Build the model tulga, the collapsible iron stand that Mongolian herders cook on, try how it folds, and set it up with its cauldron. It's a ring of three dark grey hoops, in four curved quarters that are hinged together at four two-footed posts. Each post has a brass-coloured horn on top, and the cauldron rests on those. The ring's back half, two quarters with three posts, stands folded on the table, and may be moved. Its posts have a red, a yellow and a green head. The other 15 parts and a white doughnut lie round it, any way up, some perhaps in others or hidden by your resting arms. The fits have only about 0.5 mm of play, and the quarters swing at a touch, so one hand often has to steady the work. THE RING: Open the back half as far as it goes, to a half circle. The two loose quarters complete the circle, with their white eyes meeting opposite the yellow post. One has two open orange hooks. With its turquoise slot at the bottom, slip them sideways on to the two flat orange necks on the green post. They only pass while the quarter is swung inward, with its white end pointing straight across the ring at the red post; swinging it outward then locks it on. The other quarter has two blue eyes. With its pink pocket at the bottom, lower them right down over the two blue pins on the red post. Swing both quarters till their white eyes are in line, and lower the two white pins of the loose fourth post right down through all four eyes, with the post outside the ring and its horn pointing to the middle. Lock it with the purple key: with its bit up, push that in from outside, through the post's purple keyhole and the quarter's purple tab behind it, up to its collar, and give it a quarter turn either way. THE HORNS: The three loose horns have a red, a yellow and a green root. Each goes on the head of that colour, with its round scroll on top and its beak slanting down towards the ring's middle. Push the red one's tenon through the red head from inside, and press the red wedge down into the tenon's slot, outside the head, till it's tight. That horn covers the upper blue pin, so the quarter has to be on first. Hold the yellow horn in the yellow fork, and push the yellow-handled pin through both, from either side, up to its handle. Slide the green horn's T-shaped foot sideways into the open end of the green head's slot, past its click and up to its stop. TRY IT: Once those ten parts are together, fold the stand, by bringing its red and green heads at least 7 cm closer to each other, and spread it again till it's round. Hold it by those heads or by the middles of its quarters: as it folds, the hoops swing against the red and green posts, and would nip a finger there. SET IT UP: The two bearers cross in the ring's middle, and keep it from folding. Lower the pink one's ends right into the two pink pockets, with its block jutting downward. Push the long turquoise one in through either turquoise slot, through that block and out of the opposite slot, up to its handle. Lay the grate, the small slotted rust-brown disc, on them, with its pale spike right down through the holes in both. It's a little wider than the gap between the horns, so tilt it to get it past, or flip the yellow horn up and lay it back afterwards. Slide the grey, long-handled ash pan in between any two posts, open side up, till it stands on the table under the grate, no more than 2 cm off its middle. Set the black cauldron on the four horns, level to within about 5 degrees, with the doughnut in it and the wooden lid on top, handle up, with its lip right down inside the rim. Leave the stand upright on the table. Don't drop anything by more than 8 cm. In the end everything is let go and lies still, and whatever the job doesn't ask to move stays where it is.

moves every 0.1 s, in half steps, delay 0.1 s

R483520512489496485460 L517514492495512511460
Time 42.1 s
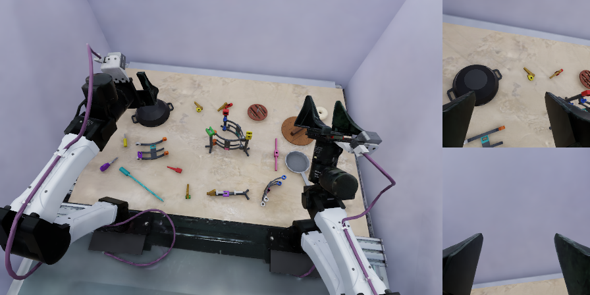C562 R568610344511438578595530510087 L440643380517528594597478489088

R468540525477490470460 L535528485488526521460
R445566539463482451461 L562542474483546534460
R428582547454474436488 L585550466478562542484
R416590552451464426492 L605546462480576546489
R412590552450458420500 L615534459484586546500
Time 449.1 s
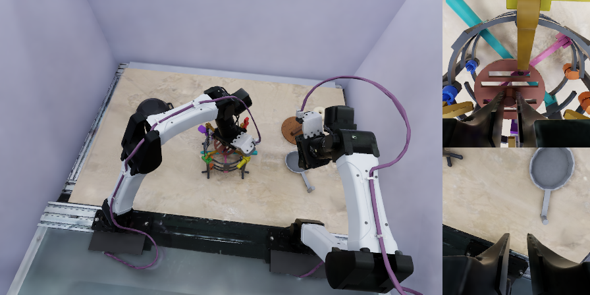C562 R569666327486591540595500532021 L511692356527595482434505425015

L499486466482508498490
L503482470486508495490
L506482475489508495490
L508482477491508495490
L506484481494506497490
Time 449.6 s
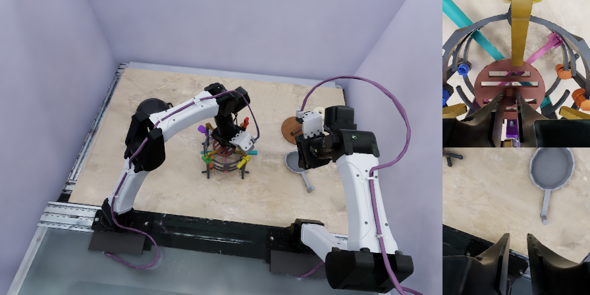C562 R569666327486591540595500532021 L510692353527593476433500426015

L505490487496504496490
L501494492
L502498496
hold
hold
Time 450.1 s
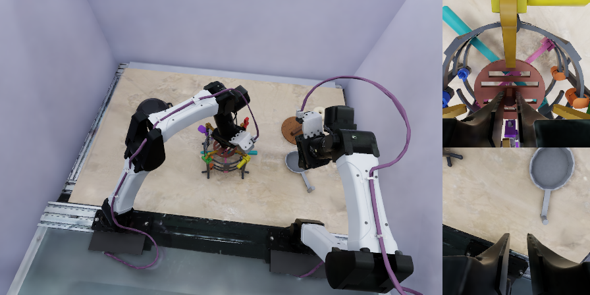C562 R569666327486591540595500532021 L511691352528592473432499427015

hold
L502506498500502498490
L504510496498504496490
L504512496497504494490
L502514496
L502512498
L502504502
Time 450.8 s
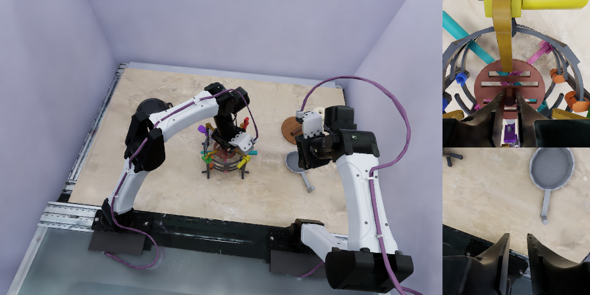C562 R569666327486591540595500532021 L511692351528591471431498428015

L502500504
hold
hold
hold
L500496502
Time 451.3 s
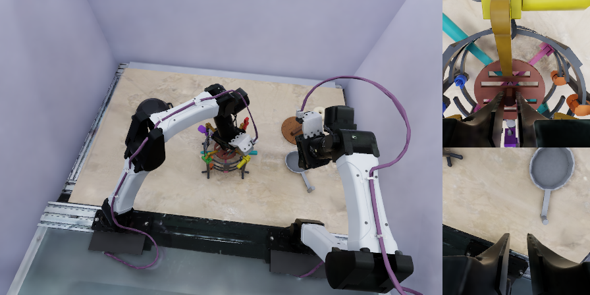C562 R569666327486591540595500532021 L511693351528591471430499428015

L500492502
L500490502
L500492500
hold
hold
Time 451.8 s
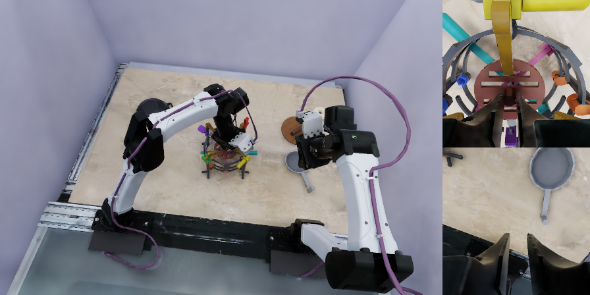C562 R569666327486591540595500532021 L511692351530591472430500428015

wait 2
L498506500
L498508500
L498512500
L500512502
L500512502
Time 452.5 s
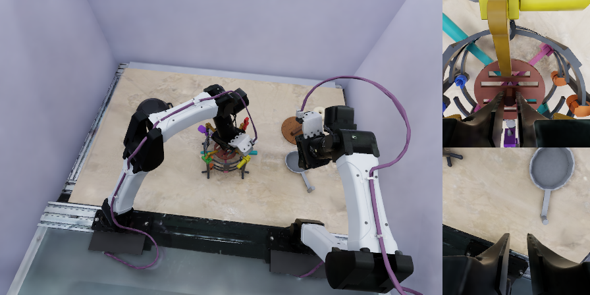C562 R569666327486591540595500532021 L511693351529591471430500428015

L500510502500500502490
L500510502
L500512502
L500512502
L500512502
L498512500
L498512500
L498512500
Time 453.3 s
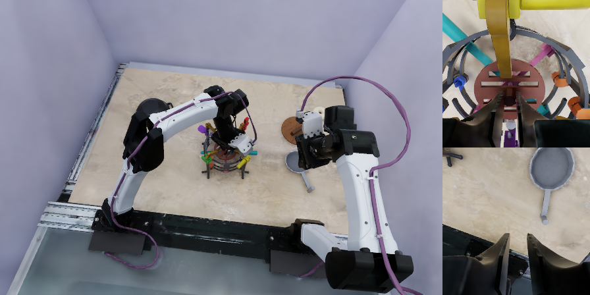C562 R569666327486591540595500532021 L511694351529591471431500428015

L500508502
L498508502
L498508502
L500508502
L500508500
L500508500
L498508502
L498508502
L498508502
L498508500
L498506500
L500504500
hold
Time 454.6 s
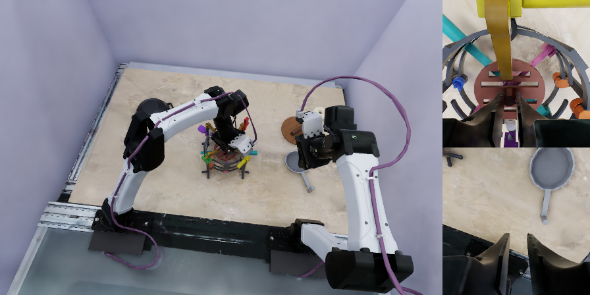C562 R569666327486591540595500532021 L511695351529591471431500428015

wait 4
L500504502
L500510502
L500514502
L498518500
L500520500500500498490
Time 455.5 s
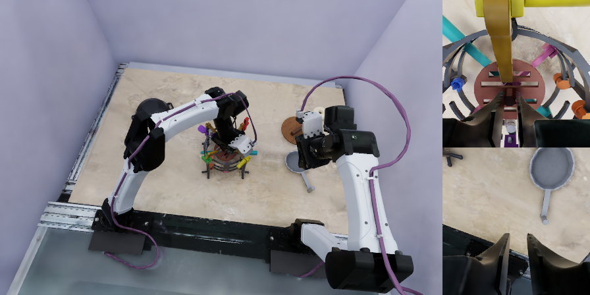C562 R569666327486591540595500532021 L511697351529591471431499428015

L500518500
L500512500
L502504498
L500504496
L500504496
L500504498
L500504498
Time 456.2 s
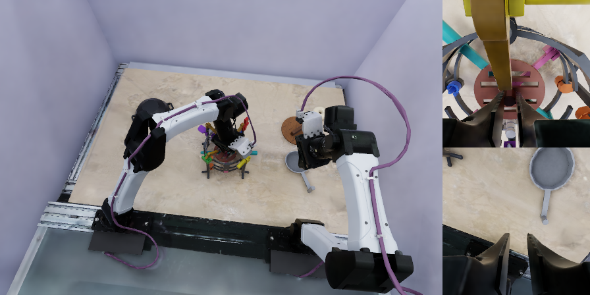C562 R569666327486591540595500532021 L511698351529591471431499428015

L500504498
L500504498
L500504498
L500504498
L500504498
